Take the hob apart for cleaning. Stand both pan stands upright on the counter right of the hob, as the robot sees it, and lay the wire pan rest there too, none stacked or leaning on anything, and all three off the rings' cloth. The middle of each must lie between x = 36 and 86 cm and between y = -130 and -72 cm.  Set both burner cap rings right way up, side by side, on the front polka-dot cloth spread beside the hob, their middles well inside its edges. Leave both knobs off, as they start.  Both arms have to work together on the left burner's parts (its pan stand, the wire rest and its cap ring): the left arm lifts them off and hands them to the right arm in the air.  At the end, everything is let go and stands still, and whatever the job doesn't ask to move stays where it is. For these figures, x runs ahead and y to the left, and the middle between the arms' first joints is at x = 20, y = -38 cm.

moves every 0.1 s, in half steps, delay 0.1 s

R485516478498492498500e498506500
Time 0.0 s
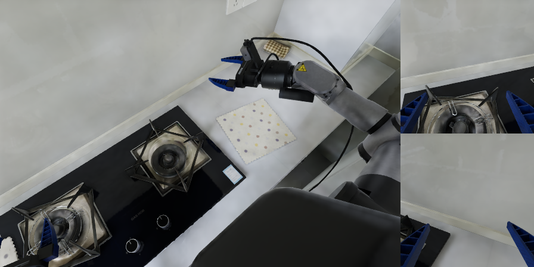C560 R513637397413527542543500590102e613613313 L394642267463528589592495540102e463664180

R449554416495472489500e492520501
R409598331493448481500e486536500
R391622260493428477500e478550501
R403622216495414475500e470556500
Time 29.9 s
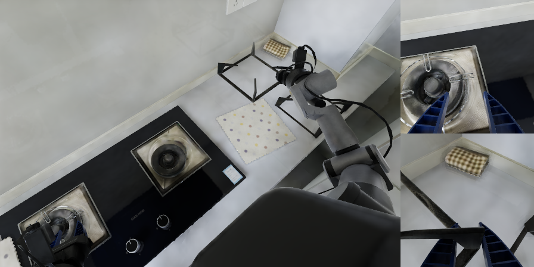C560 R597671431513554583599500485027e602636308 L408663267460563567585499553045e437638159

R537502523500516500490 L480508467498488500500e503480476
R533498521500514498490 L480508469496490499500
R530496518502512498490 L484508473498492500500
R526496518502510498490 L486508474498492500500
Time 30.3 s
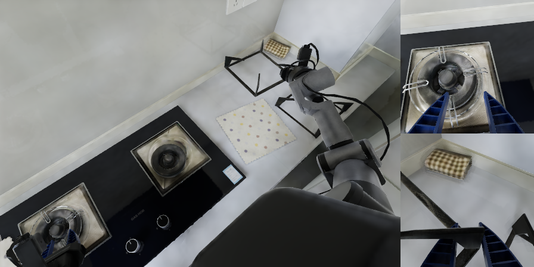C560 R603672434521554582597500475027e600634311 L404664262456563563582499558045e438637156

R522496517500508498490e499478518 L487508476498492500500
R512494512e508476513 L492506485
R515490510500504498490 L494506485498496500500e500486488
R515496508500506498490 L492504483498494500500e498484488
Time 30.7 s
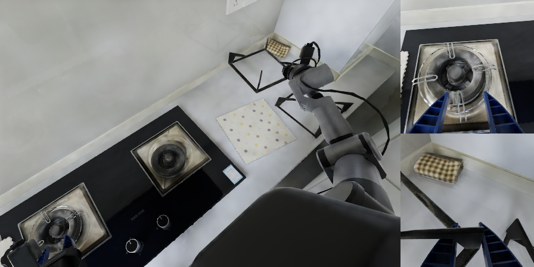C560 R606672436523554581596500472027e599632314 L403665260454564562580499560045e439636154

R515494508 L494504487
R511494510502504498490 L496504487
R511494510 L494506487498496500500
R509494507500504498490e505482511 L494506487
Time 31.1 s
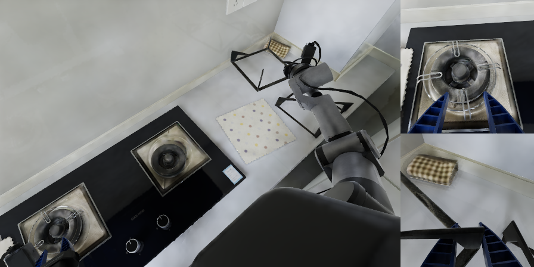C560 R608672437526554580595500469027e598631315 L402665258452564560578500562045e439634153

R511496508e505480511 L496504487500496500500
R515492510501504496490 L496504487
R511494506 L497504490e499490492
R503492505 L497504493e497490495
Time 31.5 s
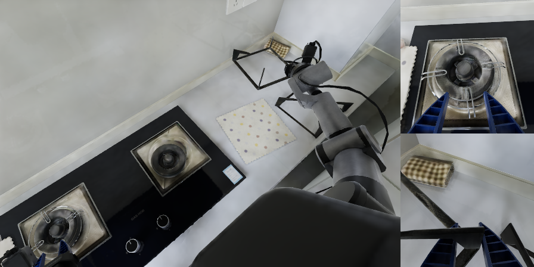C560 R610673438529554579594500466027e598629316 L401665257451564560577499563045e439634152

R504494503 L499504494
R504494503 L499504496
R504494503 L501504496
R502494502 L501504496
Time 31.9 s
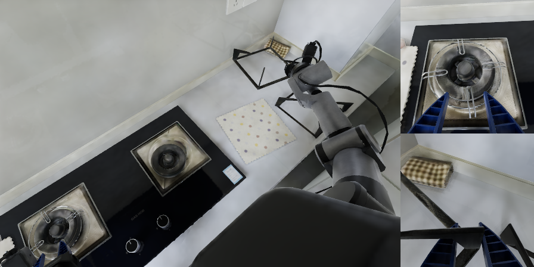C560 R610673438529554579594500466027e597629317 L401665256451564560577499563045e439633151

R502494502 L501502496
R502496500
hold
hold
